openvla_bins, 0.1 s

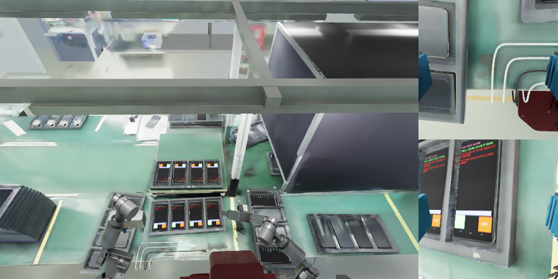R 110 398 1164, -52 17 84, 84 27 47, 74. L -367 440 1056, -5 69 72, 100 1 6, 74. Camera 1220, 2 -69 -72

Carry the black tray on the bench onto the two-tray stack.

128 128 128 128 128 128 255 128 128 128 128 128 128 255
